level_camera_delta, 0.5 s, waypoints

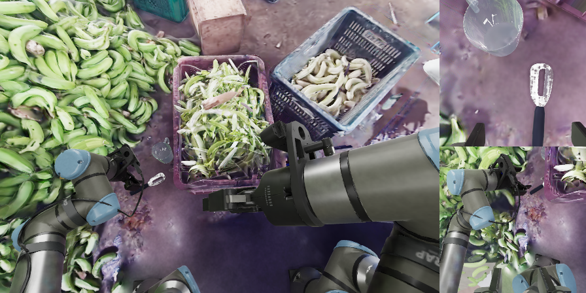R 6 372 18, -67 74 -4, 74 67 4, 39. L -311 793 156, 14 98 12, 59 1 -81, 87. Camera 925, 3 95 32, 100 -3 0

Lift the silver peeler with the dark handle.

R500500500500500500501 L481527452487505517501
